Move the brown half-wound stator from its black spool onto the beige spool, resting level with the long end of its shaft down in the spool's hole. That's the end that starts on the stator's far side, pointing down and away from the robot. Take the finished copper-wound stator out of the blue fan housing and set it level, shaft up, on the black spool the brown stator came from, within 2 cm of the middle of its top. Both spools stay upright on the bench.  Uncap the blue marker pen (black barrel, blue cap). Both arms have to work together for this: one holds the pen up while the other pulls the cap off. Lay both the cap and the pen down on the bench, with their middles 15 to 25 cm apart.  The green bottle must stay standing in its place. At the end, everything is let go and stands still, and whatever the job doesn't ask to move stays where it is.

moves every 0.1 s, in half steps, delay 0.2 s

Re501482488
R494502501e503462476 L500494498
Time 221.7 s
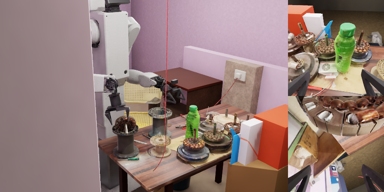C520 R467682634520596480598481504089e348623640 L560681716562538431426501433089e449669830

R495494493e504452470 L500494498
R496486483e503450472 L500494498
R498486484e505454474 L500496498
R498488488e507456477
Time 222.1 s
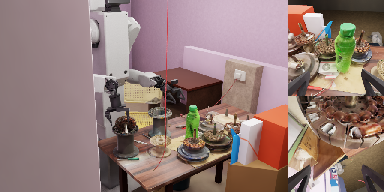C520 R466684637519597482598482505089e349619638 L560681716562538431426501433089e449669830

R497494494e507454475
R497496496e509454475
R501492492e511452475
R501494494e511452475
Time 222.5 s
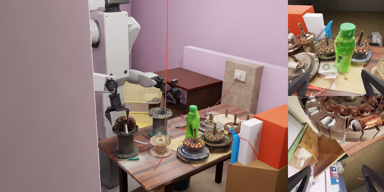C520 R466683636518596481598482505089e350612633 L560681716562538431426501433089e449669830

R499498496
R496500498
R494506501
R491510505
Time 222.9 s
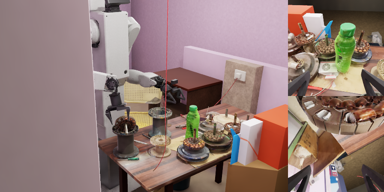C520 R467681634520596479598481504089e352606630 L560681716562538431426501433089e449669830

R496506503
hold
hold
hold
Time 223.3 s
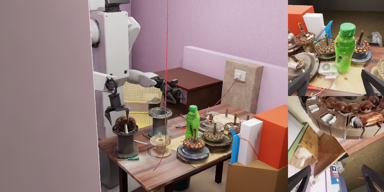C520 R466682635519596480598482504089e351605630 L560681716562538431426501433089e449669830

R498504504
R498502502
hold
hold
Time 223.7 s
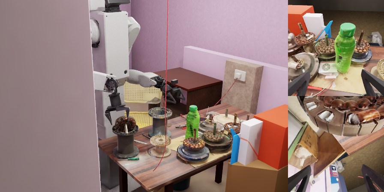C520 R466682634519596480598481504089e352605630 L560681716562538431426501433089e449669830

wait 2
R494490513498500498465
R489478525496500498465
R477458554493502493479
R473444573489502491500
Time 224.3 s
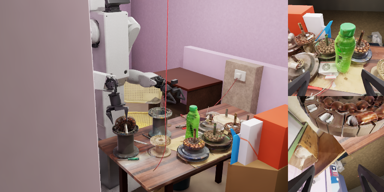C520 R466681635519596479598481504076e351605630 L560681716562538431426501433089e449669830

R485464603487502488500
R503490619485502488500
R519518623491500489500
R532524617493498489500
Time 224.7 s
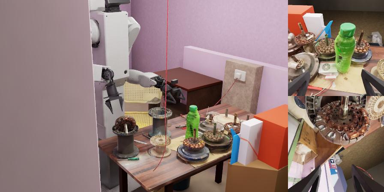C520 R462672649526591468596474503053e348604631 L560681716562538431426501433089e449669830

R528516580495498491500
R519512555e531558514
R509504523e506536515
R501506510
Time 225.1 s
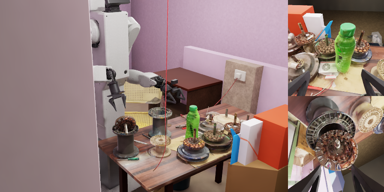C520 R466676668530588464595469504053e358615630 L560681716562538431426501433089e449669830

R497508510
hold
hold
hold
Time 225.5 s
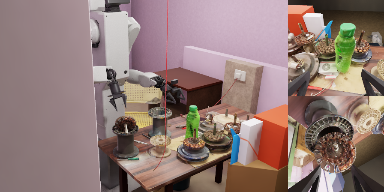C520 R466677670531588464595468503053e358619632 L560681716562538431426501433089e449669830

R504514499498502500500
R509526493
R514548486500502500500
R514566482502504500500e498536520
R512564481e497538522
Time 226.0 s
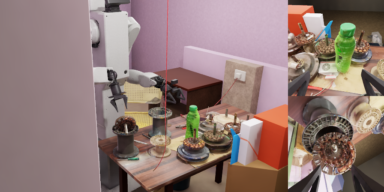C520 R468679669531587463595468504053e359620633 L560681716562538431426501433089e449669830

R510560487
R509544491
R509530491
R507516495500500500460
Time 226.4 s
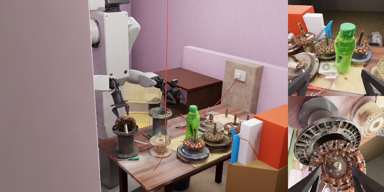C520 R470691665530588463595468501053e359626636 L560681716562538431426501433089e449669830

R502506498500500500460
R500502500500500500461
R500500502500500500481
R500500502500500500485
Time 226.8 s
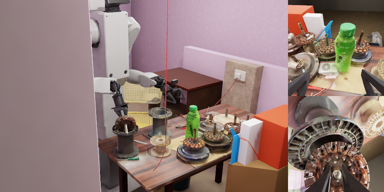C520 R472693664530588462595468501018e360627636 L560681716562538431426501433089e449669830

R500500500500500500484
R500500500500500500484
R506496497
R511490493499500496490
R512470487e492500503
R508450481e490492499
R515432478
R528414473495498491490
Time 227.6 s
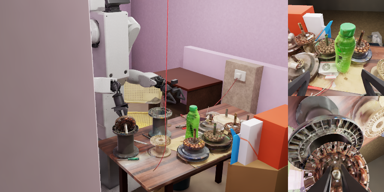C520 R472693664529588463595469501017e360627637 L560681716562538431426501433089e449669830

R544418471504506482490
R552428474513516475490
R550444484528528473490
R545456497539536475490
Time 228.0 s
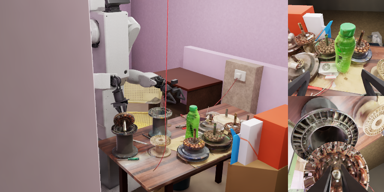C520 R472685662526592470596471494017e359625636 L560681716562538431426501433089e449669830

R546460500543538475490
R551458498541538475490
R553458496539536475490e490542533
R550462500537534476490e491550539
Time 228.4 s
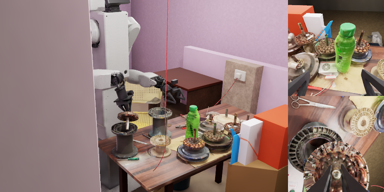C520 R477681664530595491588469464017e357626637 L560681716562538431426501433089e449669830

R541470509531526480490e494544535
R533474512524520483490e497534528
R522476505509508489490
R517474496499500492490
